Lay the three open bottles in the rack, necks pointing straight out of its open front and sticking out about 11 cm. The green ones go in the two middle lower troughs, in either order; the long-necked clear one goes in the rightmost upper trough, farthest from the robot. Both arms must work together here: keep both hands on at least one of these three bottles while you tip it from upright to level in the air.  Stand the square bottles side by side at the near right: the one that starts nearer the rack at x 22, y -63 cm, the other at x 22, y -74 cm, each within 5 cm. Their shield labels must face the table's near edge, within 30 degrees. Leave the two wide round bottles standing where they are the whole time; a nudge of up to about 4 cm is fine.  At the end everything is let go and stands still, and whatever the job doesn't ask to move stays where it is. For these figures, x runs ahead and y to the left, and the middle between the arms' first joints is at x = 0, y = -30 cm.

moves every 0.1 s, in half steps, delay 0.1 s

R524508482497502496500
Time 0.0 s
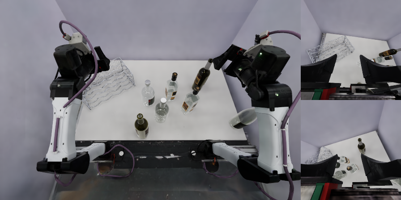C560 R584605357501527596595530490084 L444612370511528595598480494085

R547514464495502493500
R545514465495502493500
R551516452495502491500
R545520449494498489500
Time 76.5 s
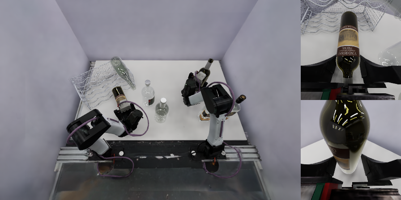C560 R597691397574503567567495426084 L459703353462525589591495541075

R497494507507498503500 L503504504
R497494507507498503500 L500504500
R497496505 L498504498
L498504498
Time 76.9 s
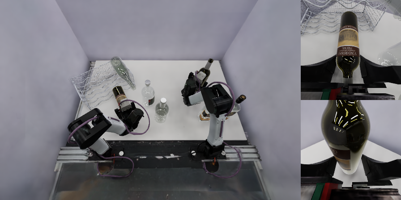C560 R597691398574502567567497426084 L460703353461526589591496541075

L498504498
L498504498
L498504498
L498504498
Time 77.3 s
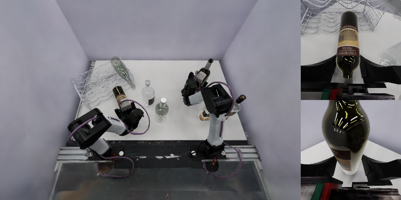C560 R596690398574501568568498426084 L460703353461526589591496541075

L498504498
L498504498
R500500500498500500460 L501512506493502495490
R500500500498500500460 L504520514488506488490
R500500500498500500460 L502510528490506487490
R500500500498500500460 L503504532490508489490
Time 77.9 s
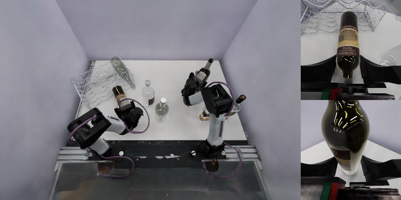C560 R596690398574501567567498426075 L459704356461528588590494542075

R500500500498500500460 L506500523493510493490
L503504522493506497490
L503506518493504497490
L501506520493502497490
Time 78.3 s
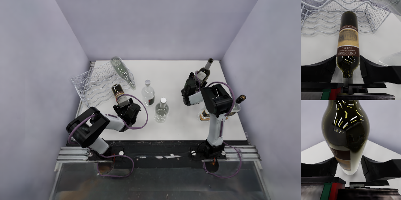C560 R596690398574502567567498426075 L457704359461531587590494542075

L502508516
L500504510498502498490
L499502506500500500490
L495498509500498500490
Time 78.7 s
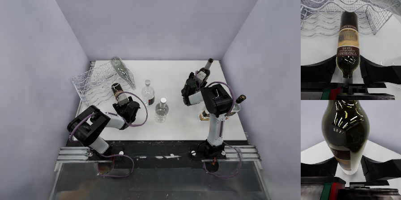C560 R596690398574502567567498426075 L456704361461532586590495543075

L491494509502496500490
L493494509
L495494505
L495494505
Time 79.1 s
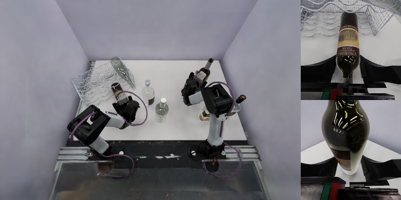C560 R597690398574502567567498426075 L456704362460532586590495543075

L496494503
L496494503
L496494503
L496494503
L496494503
L496496503
L498496502
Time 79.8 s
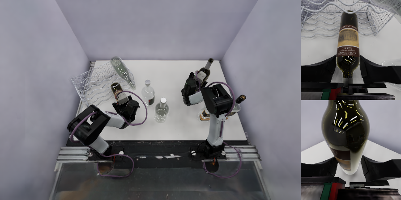C560 R597690398574502567567498426075 L456703362460532586590495544075

L498496502
L498496500
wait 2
R500470500506500499490 L499502504500498500490
R498440500512500502490 L500506510496500499490
R498436500512500502490 L500508510
R496408503521502505490 L500514510492502501490
R495380509533502507490 L504520510490504502490
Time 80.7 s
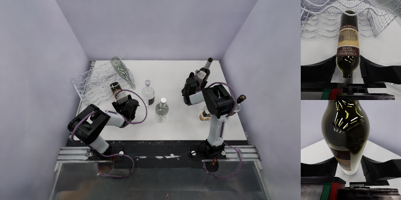C560 R597690397573505568568493427075 L455703364458532585589495546075

R494376511538502508490 L505520507490506502490
R475364498540496510490 L502518514490506500490
R455360483538490510490 L499516518490506500490
R438360467536486511490 L496514527492504499490
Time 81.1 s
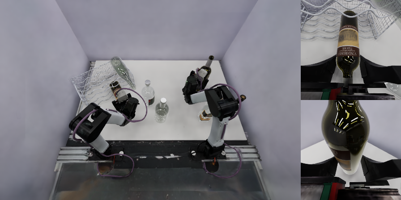C560 R596684396573505568568494427075 L454703367457533584588494547075

R445378474536488511490 L499516518492506501490
R445392470534488511490 L499516520490506502490
R449406461530488510490 L498516525490506502490
R445412446526486510490 L493514533492504501490
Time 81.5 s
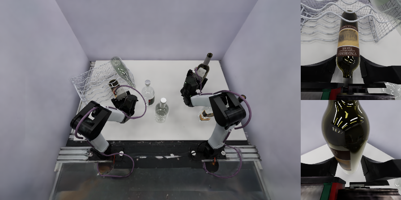C560 R587675391566503575575497434075 L453703371456533584587493549075

R457412458528490510490 L496514525492504501490
R451402459530488513490 L496514525492506501490
R454402454531486515490 L494514527492506501490
R452410439526484514490 L491514534492504501490
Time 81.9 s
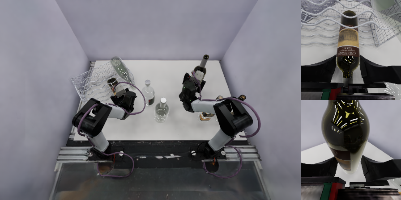C560 R580672383559503581581495441075 L451703375454533582586493551075

R462416453528488514490 L496514527492504501490
R456414454529486516490 L495516523492504501490
R458420450527484516490 L495518523490504504490
R455422434525480516490 L490518530490504502490
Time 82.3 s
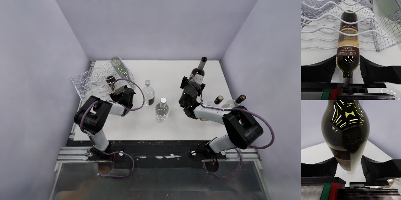C560 R573667374550503587587496451075 L448702381452534581584493554075

R464422449525484516490 L495518523490506502490
R464426449523484517490 L497518519490508502490
R468440448518484513490 L498518514488510502490
R468454440512482510490 L497516517488508502490
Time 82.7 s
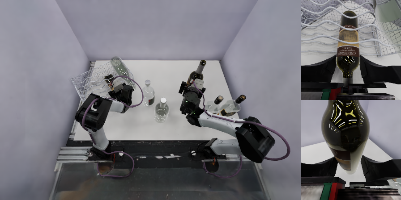C560 R567663365540502592592498460075 L446702384450534580583493555075

R467454444512484510490 L499516516490508502490
R475452455514488512490 L500514510490508502490
R483458466514494512490 L501512506492508501490
R489466471512496510490 L501510506492506501490
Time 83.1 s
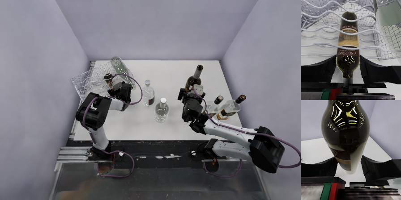C560 R562662356529504596596495471075 L444702387449535579583493556075

R492464477512498510490 L499508506494506499490
R495460483512500512490 L499508504494506501490
R496456484514500514490 L499508504494504501490
R494458485515500516490 L501506504494504501490
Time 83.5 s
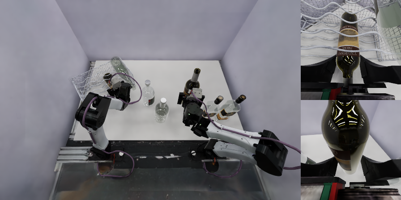C560 R561664352524506597597490476075 L443702388449535579583493556075

R494460485515500516490 L501504504494504501490
R494458487515502516490 L501504504
R497456494515504518490 L501506504
R498454498515506518490 L502506502496506501490
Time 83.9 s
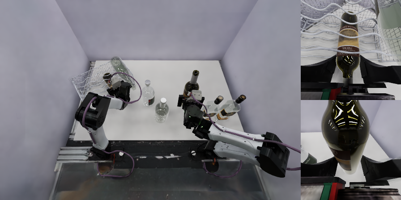C560 R560664349521507598597488480075 L443702388449536578582494557075

R498454502517506520490 L504506501496506501490
R498452502517506520490 L504506501
R499450504519506521490 L502506502
R499450504519506521490 L502506502
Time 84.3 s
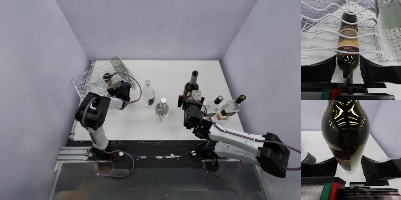C560 R561665349521508597597487480075 L442702388449536578582494556075

R497450505518506522490 L504506501
R497452505518506522490 L504506501
R495458505515504520490 L504504501
R493460505515502518490 L504504501
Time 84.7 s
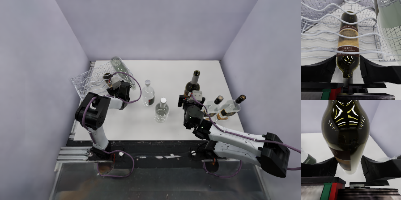C560 R561663349523506597597489477075 L442702388450536579583495555075

R491466507512500514490 L504504501
R491472505510498511490 L504504499
R493482505505498507490 L504504499
R494494503 L504504497
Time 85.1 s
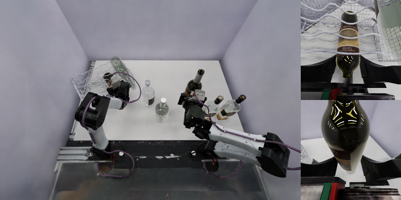C560 R561659349525502597597497475075 L442702389450537579583495555075

R496504501 L504504497
R498508500 L504504497
R498508500 L504502497
R498508500 L504502497
R498508500 L504502497
R498508500 L502502498
R498506500 L502502498
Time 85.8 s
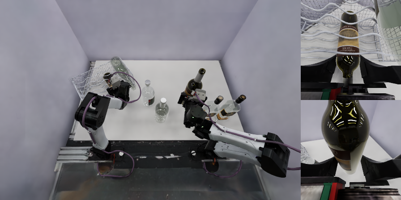C560 R561658349525501597597498475075 L442702389450537579583495555075

R498506500 L502502498
R498504500 L502502498
hold
hold
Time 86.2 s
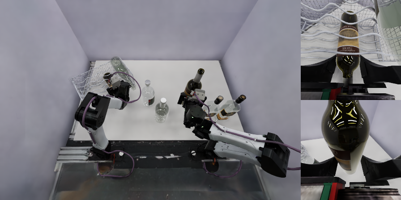C560 R560658349524502597597497476075 L442702389450537579583495555075

hold
hold
R489496471500490502490 L501516492494500501490
R477492445500480502490 L500528488490502502490
R479492441500478502490 L500532486488502502490
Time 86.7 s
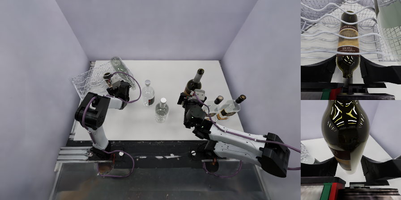C560 R558657347518502598598498482075 L442702389450537579583495555075

R485496431500478500490 L497538480484502502490
R491514429497480492490 L498546474480504503490
R488526423494478487490 L497552470476504504490
R477526419494470485490 L497552470478504503514
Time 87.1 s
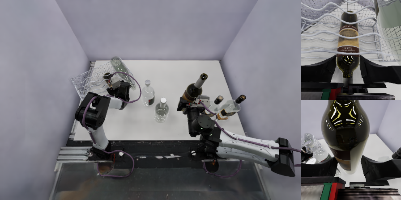C560 R553652337504499600600505496075 L442702389451537579584495555075

R478524421496470484490 L499550470478504503510
R484528436495476483490 L499550470478504503510
R476534439497476480490 L499544470480504503500
R466538440499474478490 L499544468480504503500
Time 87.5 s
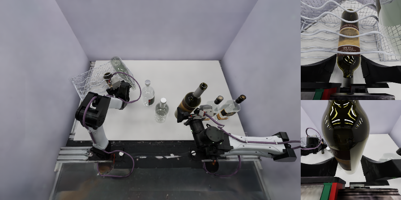C560 R547650323482499598598508518075 L442703388450537578584496555084

R470536448501478480490 L499544468480504503500
R457538448503476481490 L506538459480504503500
R448540453503478481490 L512534449480504503500
R440536453504478485490 L519528440480504503500
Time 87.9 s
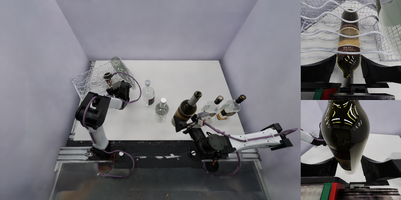C560 R541652315468500595595507532075 L442703388450537578583496555084

R428542454504476485490 L525524429482504501500
R423544457502476490490 L527514427484504500500
R421546462503476493490 L518500430488500502500
R443538474501482496490 L504496447492498503500
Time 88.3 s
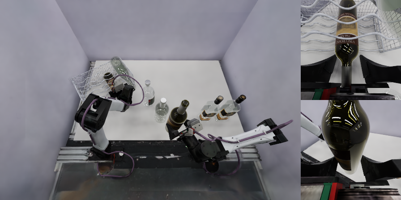C560 R529657307456501590590499544075 L448705381453542578585499552084

R444542478500482500490 L495480454496496501500
R440546481499480504490 L487466457497494496500
R428560479499478504490 L485450456499494494500
R445554484500482500490 L490458463501496494500
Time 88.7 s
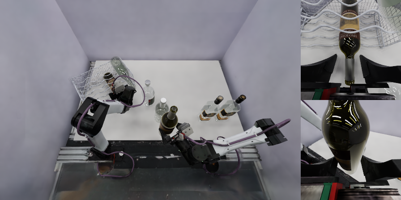C560 R519663303448501585585498552075 L448700377453543577585498553084

R446550494500480502490 L484464452496496488500
R446542504499478506490 L478472439489496483500
R434552508499476506490 L472470425484496478500
R450548504501478504490 L478478439487498482500
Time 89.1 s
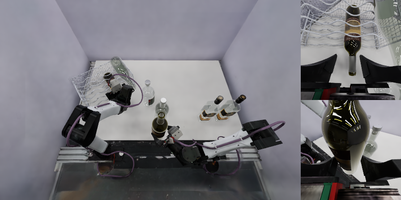C560 R511669303441502580580497559075 L447693372454545576584493555084

R448544504502472502490 L489484439482496476500
R443534509505468505490 L500492437478496473500
R444526515507470507490 L509488440477498471500
R450534514510472502490 L525462441478496465500
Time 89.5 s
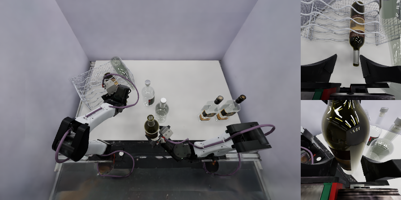C560 R503679304432505573572494569075 L446690364457554572582488557084

R457528509513470504490 L539452439473496460500
R470504505512478510490 L534468448475498467500
R484484504510486515490 L539474435470498466500
R494468501509492517490 L542482421464498465500
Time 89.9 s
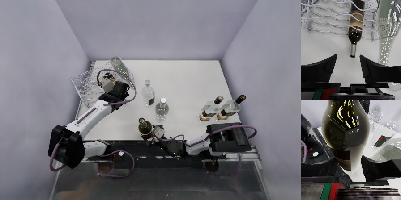C560 R497689306423509563562488577075 L450682359466567566577480561084

R501462504507496517490 L553474413461498459500
R505470507506500513490 L559464410461498456500
R509476509506502511490 L558466406458496454500
R509478509504504510490 L559470400456496454500
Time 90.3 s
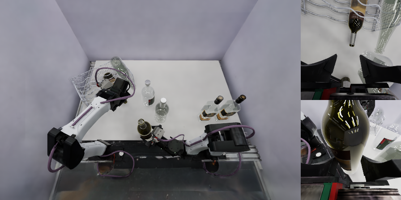C560 R495686305421505561560489579075 L457678351477580555573477565084

R507480507504502510490 L561466397454496454500
R503482506501502508490 L563462397454496454500
R503484504501502508490 L546470418464496465500
R500490500 L548470418464496465500
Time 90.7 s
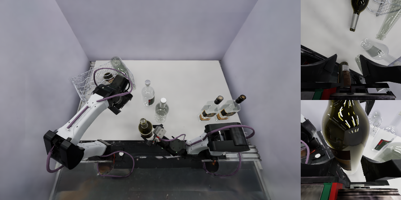C560 R496685306422502562561489578075 L465673341493591540566474570084

R500496500 L551470413462496463500
L544472428469496470500
L549466428466496467500
R500504500 L553464423464496465500
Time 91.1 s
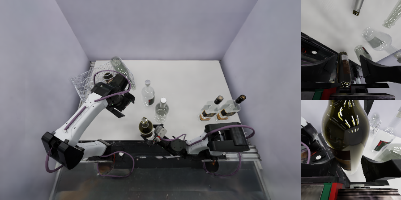C560 R496683306422500562562491578075 L471669333505596528561475575084

R502504500 L557452412457496460500
R502504500 L559446408455496458500
R500504498 L545456424463496467500
R500504498 L535456428463498473500
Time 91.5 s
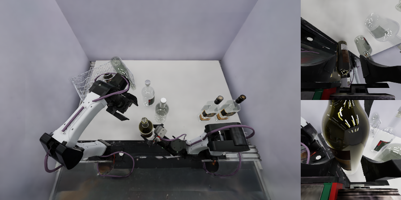C560 R496683306422500562562491578075 L479663324522597513554477581084

R500504498 L530456433466498479500
R500504498 L527452437467500481500
R500504498 L523458442469500483500
R500504498 L517470451472500486500
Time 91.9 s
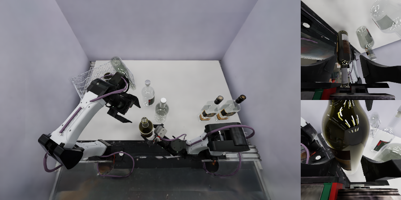C560 R496683306422500563562491578075 L482658319529596505552480583084

R500504498 L515478453474500490500
R500504498 L515480455478500489500
L518480457478500491500
L518480459480500491500
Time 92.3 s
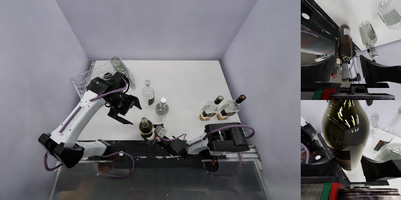C560 R496684306422500563562491578075 L484656315532595498550485585084

L516480461480500491500
L517480463480500491500
L513482466482500491500
L512484470485502492500
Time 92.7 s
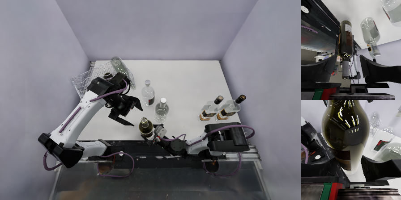C560 R497684306422501563562490578075 L485655313534594494550487586084

L508486472487502494500
L506488475489502496500
L507488477489502496500
L505488479489500496500
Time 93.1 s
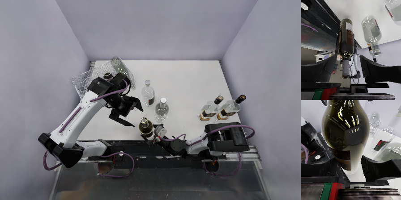C560 R497684306422501563562490578075 L486654312535593492550488586084

L505488479489500496500
L503490481491500495500
L504494485493502497500
L501496492
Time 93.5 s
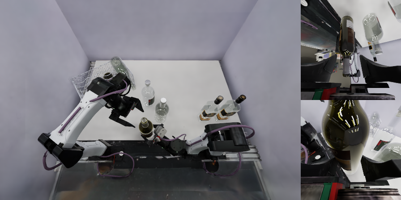C560 R497684306422501563562490578075 L487653310537592489550490586084

L501498496
L500498500
hold
hold
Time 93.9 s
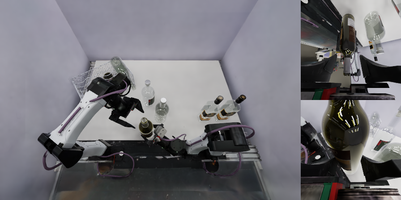C560 R497684306422501563562490578075 L487652309537592488550491586084

L523516492
L544530481504502501500
L542532481
L539544488505496503500
L530546499506490501500
